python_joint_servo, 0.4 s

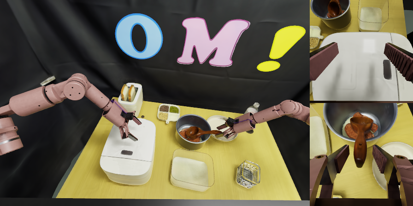R joints -63 37 48 -73 98 51 -60, 519 -350 153, 22 48 -85, 91 -41 0, 47. L joints -129 -77 141 -94 -60 69 29, 442 75 263, -7 -57 -82, -99 12 1, 81. Torso joints 237. Base. Camera 60 -1 841, 70 0 -71, 1 -100 0
right.servo_j([-1.091, 0.649, 0.846, -1.275, 1.718, 0.888, -1.051])
right.gripper.move(0.047)
left.servo_j([-2.260, -1.346, 2.463, -1.646, -1.042, 1.209, 0.507])
left.gripper.move(0.081)
torso.move(0.237)
base.move(0.000, 0.000, 0.000)

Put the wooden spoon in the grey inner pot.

right.servo_j([-1.099, 0.583, 0.851, -1.338, 1.748, 0.896, -1.028])
right.gripper.move(0.048)
